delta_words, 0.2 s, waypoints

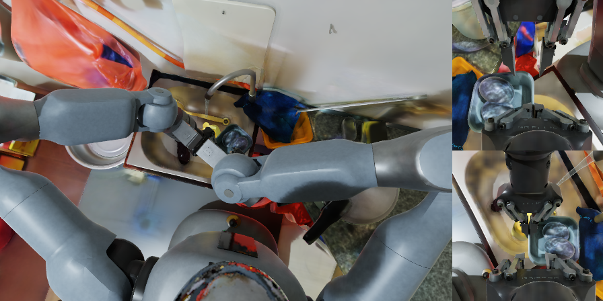R 6 860 167, -4 95 31, 65 -21 73, 33. L -22 913 195, 48 86 -17, -65 21 -73, 4. Camera 1061, 0 98 22, 100 0 0

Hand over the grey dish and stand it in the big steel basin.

R right 5 up 13 away 1 tipaway 0 open 23 L tipaway 0 close 4
